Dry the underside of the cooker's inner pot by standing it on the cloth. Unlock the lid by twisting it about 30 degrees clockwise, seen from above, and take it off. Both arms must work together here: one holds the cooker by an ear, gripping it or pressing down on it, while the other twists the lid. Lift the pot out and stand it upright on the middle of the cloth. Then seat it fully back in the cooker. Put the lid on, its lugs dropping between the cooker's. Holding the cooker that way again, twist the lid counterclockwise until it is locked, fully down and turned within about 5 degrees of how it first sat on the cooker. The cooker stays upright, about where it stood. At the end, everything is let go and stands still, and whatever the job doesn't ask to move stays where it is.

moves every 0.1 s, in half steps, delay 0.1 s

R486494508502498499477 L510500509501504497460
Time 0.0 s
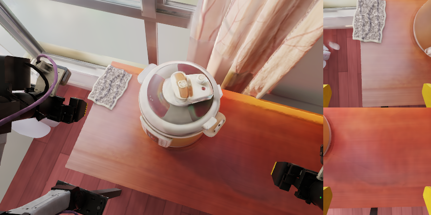C569 R591634255512588545595503469093 L438634304516588544595498469093

R472486515506494500477 L521500515502508495460
R443472531513490499488 L543500533503516490460
R422458543518486497500 L561498547505522485460
R403442555525484497500 L583494564508530477460
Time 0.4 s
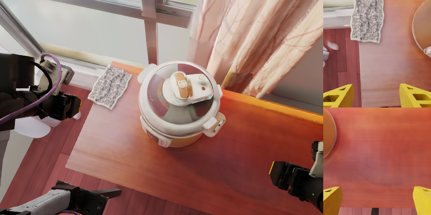C569 R585633258509588546597504475071 L441635305518589542594497467034

R397428562533486496500 L597484574515536473475
R394428565535486497500 L608478580518540469493
R394434569535488497500 L614478582520544469500
R394442574535488497500 L616480583519544467500
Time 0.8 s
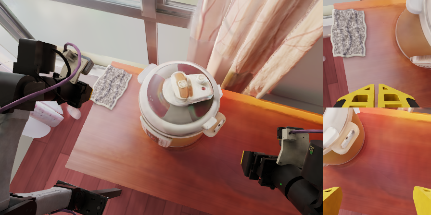C569 R566627266501583556600504492071 L453638315532587538588488454000

R392446581536488499500 L616484583521546466500
R392454585536488499500 L617486581521546466500
R389454589539488500500 L617486581520548464500
R389456589541488501500 L614486578521546466500
